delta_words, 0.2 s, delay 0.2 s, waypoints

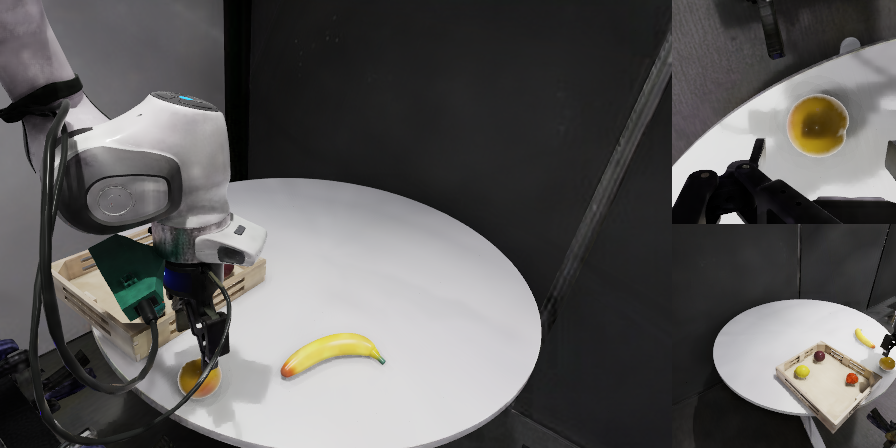R -147 443 424, -1 100 -2, -63 1 78, 84. Camera 532, 5 46 88, 99 -12 0

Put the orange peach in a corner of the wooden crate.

R right 5 down 2 away 2 tipaway 1 ccw 1 tipright 1 open 1
